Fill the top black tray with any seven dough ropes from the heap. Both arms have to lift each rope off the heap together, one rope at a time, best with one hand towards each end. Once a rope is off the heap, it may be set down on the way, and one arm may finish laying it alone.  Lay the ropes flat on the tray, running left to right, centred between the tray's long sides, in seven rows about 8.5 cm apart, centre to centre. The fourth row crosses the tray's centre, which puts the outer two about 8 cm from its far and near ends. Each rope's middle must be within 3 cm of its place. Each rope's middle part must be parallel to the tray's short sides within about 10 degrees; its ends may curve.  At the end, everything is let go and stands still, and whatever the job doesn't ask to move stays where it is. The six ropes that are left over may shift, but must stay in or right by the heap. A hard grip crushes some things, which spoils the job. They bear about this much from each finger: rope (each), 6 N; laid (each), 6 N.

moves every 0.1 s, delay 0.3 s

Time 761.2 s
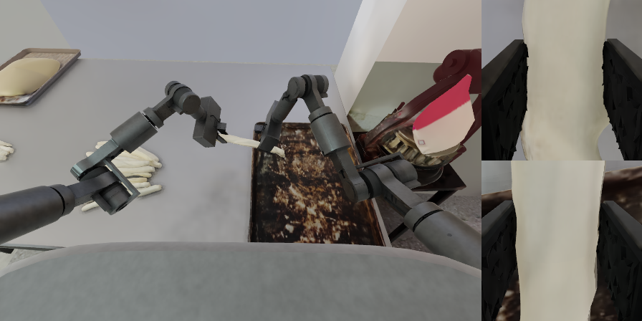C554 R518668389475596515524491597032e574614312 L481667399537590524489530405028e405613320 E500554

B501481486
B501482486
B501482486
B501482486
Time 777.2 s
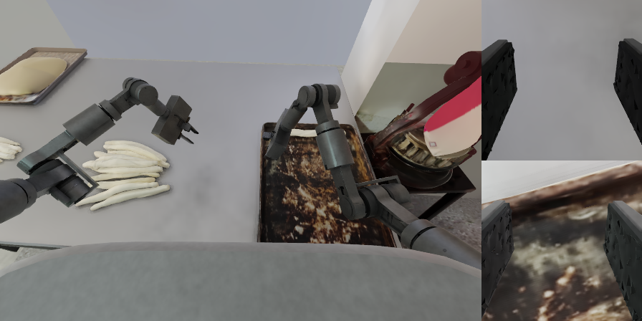C554 R526670381477596515533493594040e573624305 L447670402536591520463534413041e378606320 E500554

B500518510
B500518510
B500518510
B500518510
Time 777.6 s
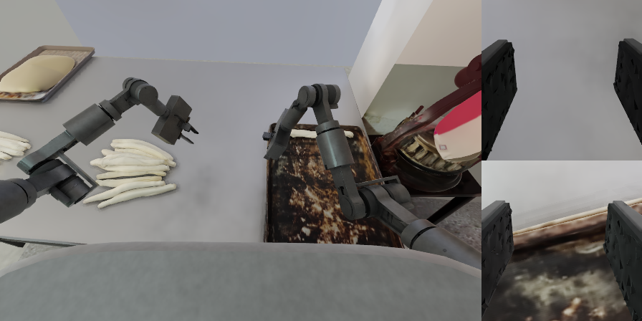C554 R526670381477596515533493594040e573624305 L447670402536591520463534413041e378606320 E500554

B501519510
B501519511
B502519511
B502519511
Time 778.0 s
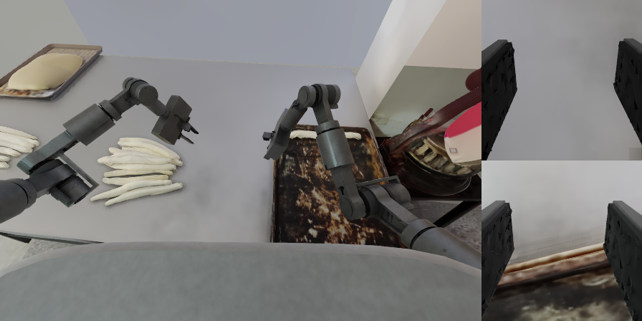C554 R526670381477596515533493594040e573624305 L447670402536591520463534413041e378606320 E500554

B502519511
B502519511
B502519511
B502519511
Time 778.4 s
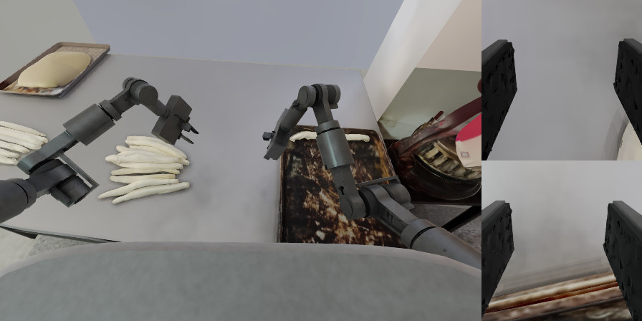C554 R526670381477596515533493594040e573624305 L447670402536591520463534413041e378606320 E500554

B502519511
B502519511
B501520510
B501520510
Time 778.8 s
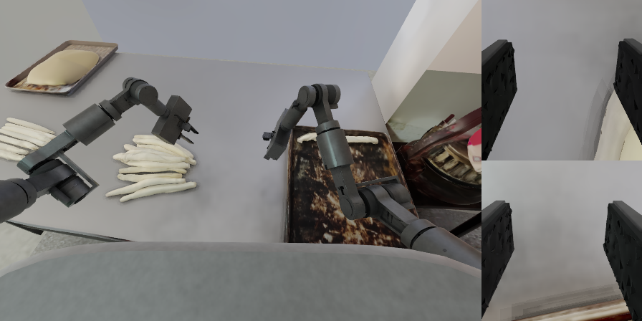C554 R526670381477596515533493594040e573624305 L447670402536591520463534413041e378606320 E500554

B501520511
B502519511
B502519511
B502519511
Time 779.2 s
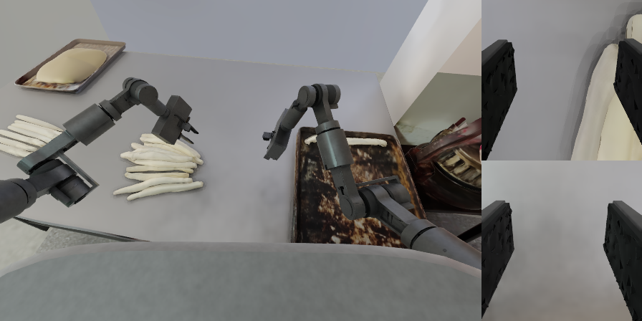C554 R526670381477596515533493594040e573624305 L447670402536591520463534413041e378606320 E500554

B503519511
B503519511
B503519510
B503519510
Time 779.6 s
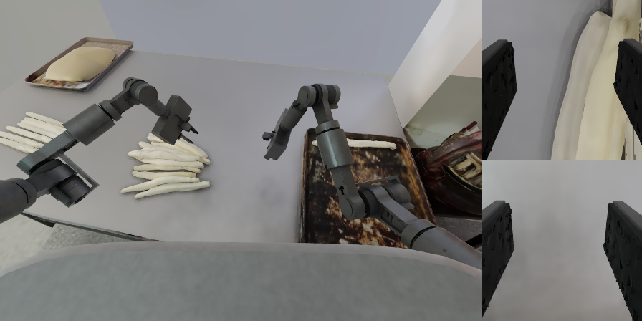C554 R526670381477596515533493594040e573624305 L447670402536591520463534413041e378606320 E500554

B503519510
B503519511
B503519511
B503519511
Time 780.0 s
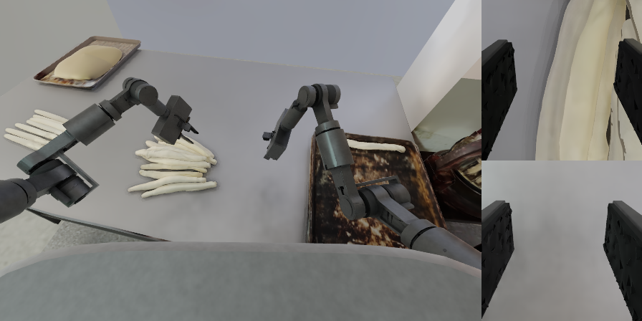C554 R526670381477596515533493594040e573624305 L447670402536591520463534413041e378606320 E500554

B503519511
B503519511
B503520511
B503520511
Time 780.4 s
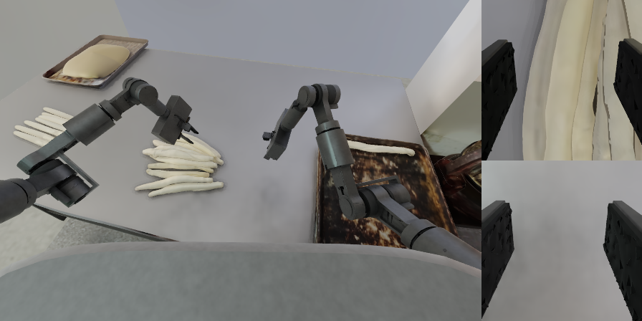C554 R526670381477596515533493594040e573624305 L447670402536591520463534413041e378606320 E500554

B503520511
B503519511
B504519511
B504519511
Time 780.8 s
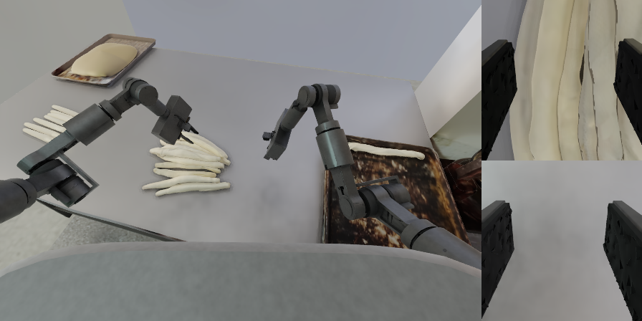C554 R526670381477596515533493594040e573624305 L447670402536591520463534413041e378606320 E500554

B504519511
B504519510
B504519510
B504519511
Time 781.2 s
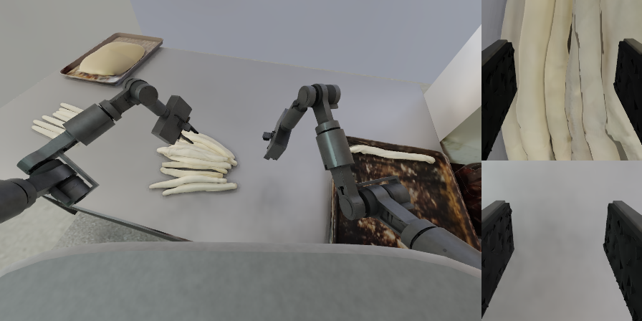C554 R526670381477596515533493594040e573624305 L447670402536591520463534413041e378606320 E500554

B504519511
B504519511
B504519511
B504519511
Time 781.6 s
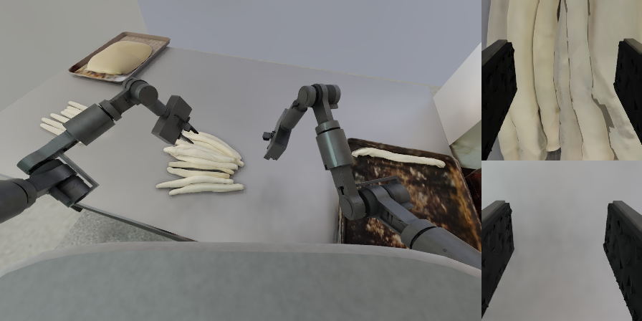C554 R526670381477596515533493594040e573624305 L447670402536591520463534413041e378606320 E500554

B504519510
B505518510
B505518511
B505518511
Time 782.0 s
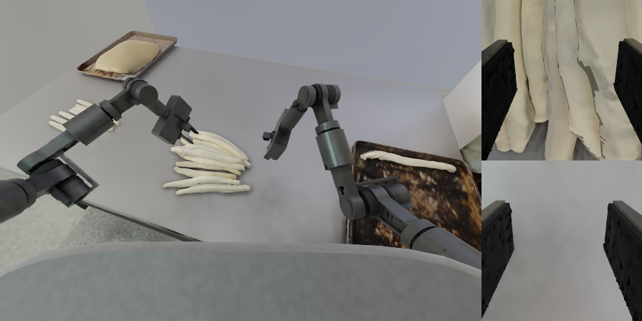C554 R526670381477596515533493594040e573624305 L447670402536591520463534413041e378606320 E500554

B505519511
B506519511
B506519510
B506519511
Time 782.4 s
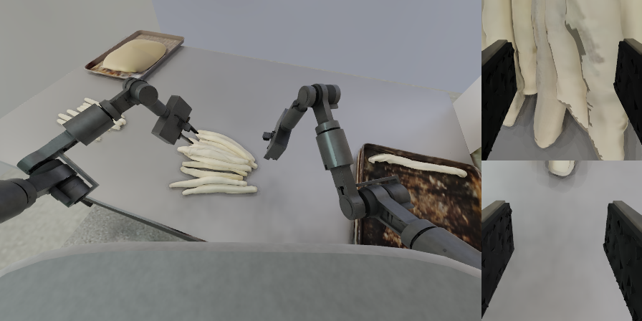C554 R526670381477596515533493594040e573624305 L447670402536591520463534413041e378606320 E500554

B506518511
B506518511
B506518511
B505518511
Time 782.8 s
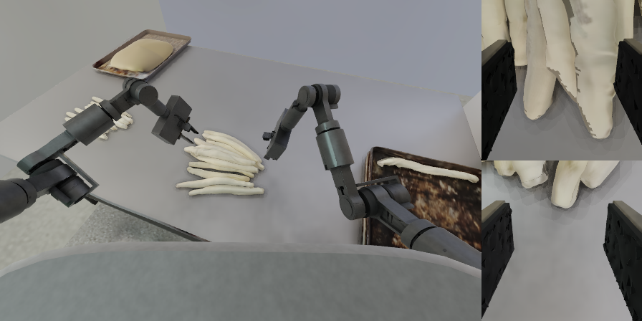C554 R526670381477596515533493594040e573624305 L447670402536591520463534413041e378606320 E500554

B505519510
B505519510
B506519511
B506519511
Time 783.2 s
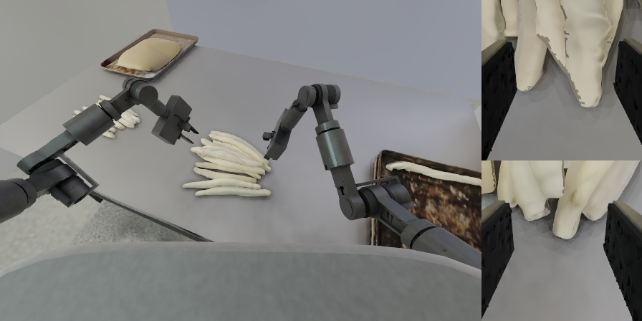C554 R526670381477596515533493594040e573624305 L447670402536591520463534413041e378606320 E500554

B504514508
B502509505
hold
hold
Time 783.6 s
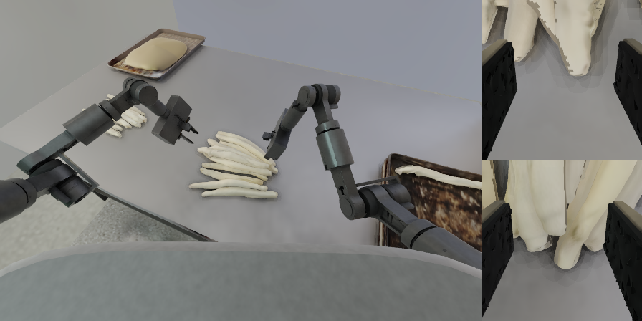C554 R526670381477596515533493594040e574624304 L447670402536591520463534413041e379606320 E500554

hold
hold
R498504500499500500500 L501506501499501500500
R495508500 L502511502
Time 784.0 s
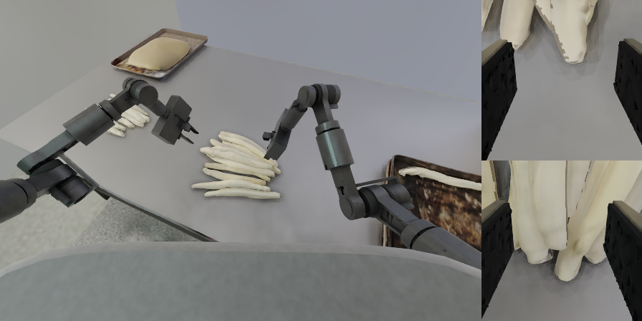C554 R526670381477596515533493594040e573624305 L447670402536591520463534413041e378606320 E500554

R494509500 L503513502
R495509499 L503514501
R495509499 L503514501
R495510500500501501500 L503514502
R495510500 L503514502500501500500
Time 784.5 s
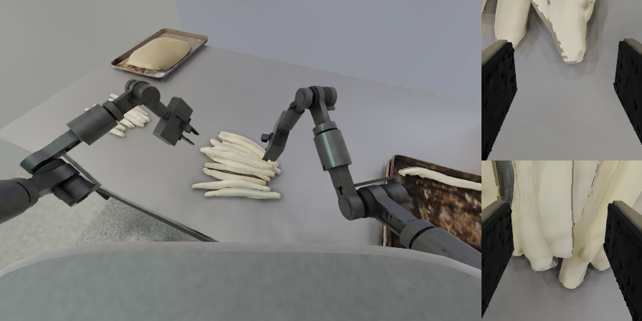C554 R524673380477596513532494594040e572624304 L447674403536591519463533413041e380607321 E500554

R495510499 L503513502
R495510500e504501501 L504513502
R496510501e505500502 L504513502500501500500
R498510501 L504513502
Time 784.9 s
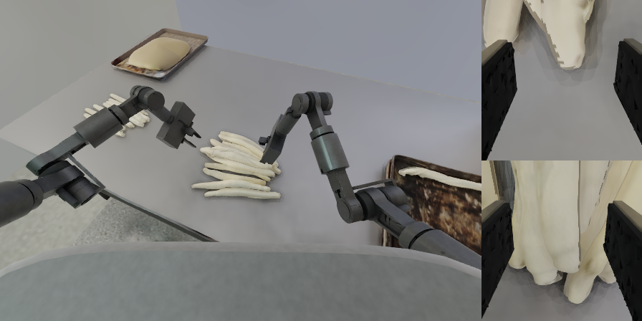C554 R522677380477596514533495594040e572625303 L449680404536591519462533413041e383608321 E500554

R497510501 L505513502
R497510501 L506513502
R498510501500501500500 L506512502500501500500
R499506500 L503508501
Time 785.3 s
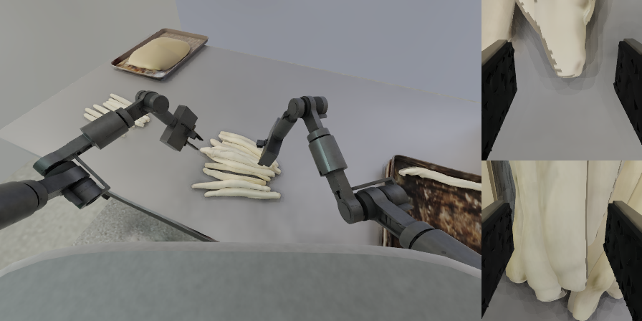C554 R520681381477596514533495594040e572625303 L450685405536591518461533414041e386609321 E500554

R499505500 L503507501
R498507501 L504508502
R498507501 L504508501
R498506501 L503507501
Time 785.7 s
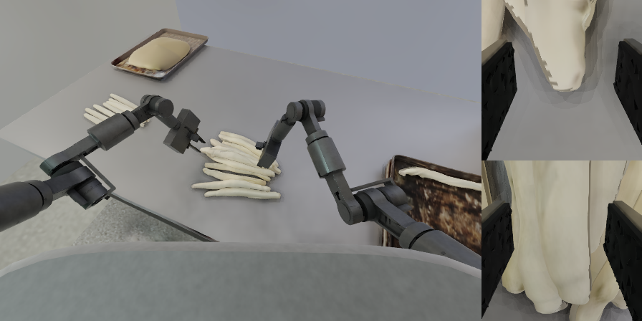C554 R520684381477596514534495594040e572626302 L452690406536591518461533414041e389609321 E500554

R499506501e504499503 L503507501
R499505501e505499503 L503507501
R500504501 L503506502
R499504500 L503505501
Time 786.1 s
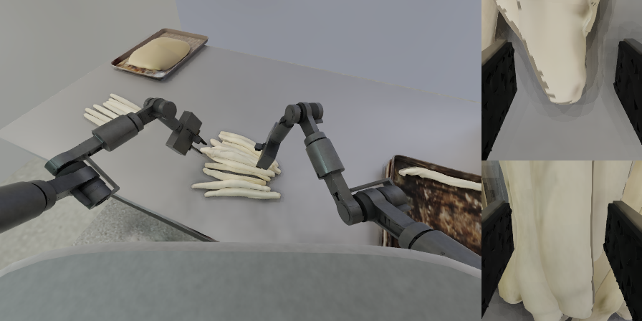C554 R518687381477596514534495594040e572626302 L453693406537591518461532414041e392609321 E500554

R499504501 L503504501
R499504501 L502504501
R499504500 L502504501
R500503500 L502504501
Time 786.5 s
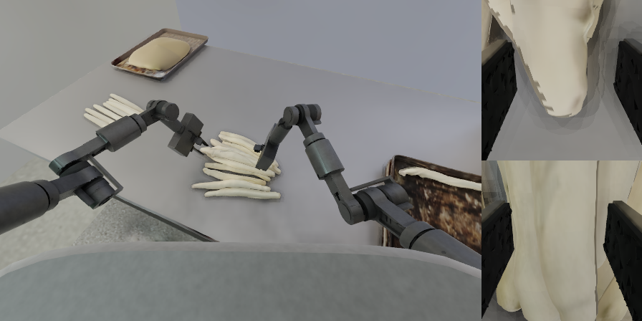C554 R518689381477596514534495594040e573626303 L454695406536591518461532414041e394609321 E500554

R500503500 L501503501
R499502500 L501503500
R499502501 L501503500
R500502501 L501503500
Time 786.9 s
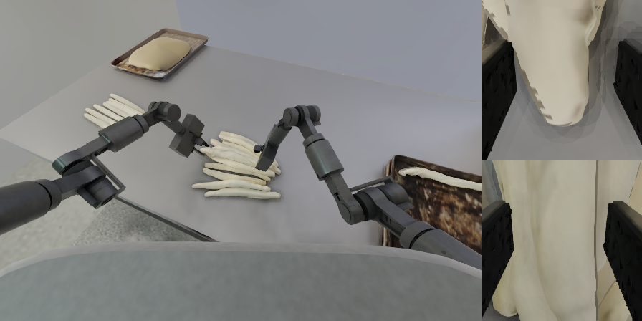C554 R518690382477596514534495594040e573626303 L454697407536591518461532414041e396609322 E500554

R500502500 L501502501
R500502500 L502502501
R499502500 L501502501
R499502500 L501502500
